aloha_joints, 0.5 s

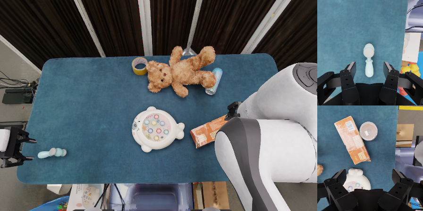R joints -1 -41 0 -153 0 111 44, 326 -257 316, -2 0 -100, -100 0 2, 85. L joints 11 -18 31 -155 1 134 79, 293 471 175, 1 -18 -98, -100 -9 0, 52. Camera 207 -33 854, 37 1 -93, 0 -100 -1
[0.194, -0.314, 0.544, -2.712, 0.026, 2.333, 1.384, 0.61, -0.017, -0.713, -0.001, -2.677, -0.003, 1.946, 0.768, 1.00]

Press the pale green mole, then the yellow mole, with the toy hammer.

[0.141, -0.094, 0.661, -2.643, -0.173, 2.416, 1.617, 0.61, -0.017, -0.713, -0.001, -2.677, -0.003, 1.946, 0.768, 1.00]
